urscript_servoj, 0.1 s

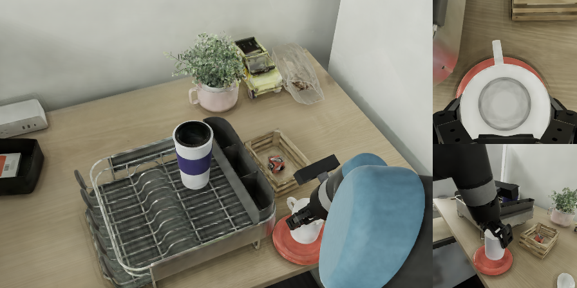R joints -217 -90 146 -163 -75 -40, 422 -76 90, 37 3 -93, 9 -100 0, 68. Camera -48 353 972, 63 -28 -73, -40 -92 0
servoj([-3.7944, -1.5661, 2.5561, -2.8497, -1.3155, -0.7063])
rq_move(50)

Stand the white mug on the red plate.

servoj([-3.7922, -1.5711, 2.5617, -2.8515, -1.3160, -0.7039])
rq_move(171)
